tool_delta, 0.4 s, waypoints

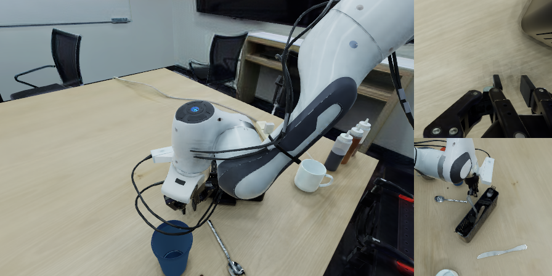R -27 517 378, -5 99 13, 92 0 40, 29. Camera 546, 3 58 82, 100 -5 0

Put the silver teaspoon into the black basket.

R472545444498538506501
